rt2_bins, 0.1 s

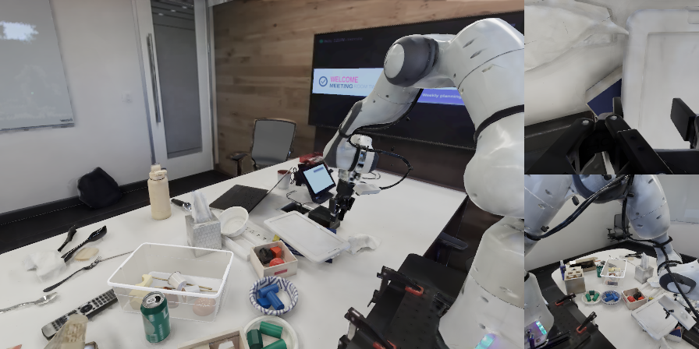R 477 -365 128, 6 18 -98, 19 96 19, 49. Camera 79 545 657, 63 -70 -35, -74 -68 3

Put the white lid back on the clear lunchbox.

0 128 128 128 128 128 128 115
